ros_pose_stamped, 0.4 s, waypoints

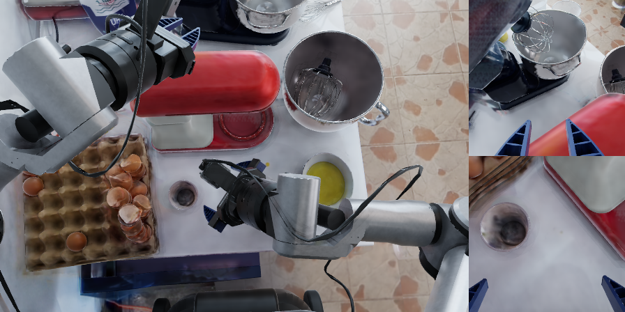R 312 -1 142, 32 42 -85, 78 -62 -2, 100. L 544 36 406, 65 -45 -61, -57 -82 0, 29. Camera 188 -21 1005, 22 -1 -98, -7 -100 0
right_pose: {position: {x: 0.3124, y: -0.0015, z: 0.1420}, orientation: {x: -0.867, y: -0.416, z: -0.243, w: 0.126}}
right_gripper: {position: 0.0997}
left_pose: {position: {x: 0.5442, y: 0.0361, z: 0.4061}, orientation: {x: 0.857, y: -0.270, z: 0.419, w: 0.133}}
left_gripper: {position: 0.0293}

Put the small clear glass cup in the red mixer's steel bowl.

right_pose: {position: {x: 0.2944, y: 0.0608, z: 0.1173}, orientation: {x: -0.828, y: -0.486, z: -0.239, w: 0.144}}
right_gripper: {position: 0.1002}
left_pose: {position: {x: 0.5441, y: 0.0355, z: 0.4060}, orientation: {x: 0.856, y: -0.270, z: 0.419, w: 0.134}}
left_gripper: {position: 0.0305}
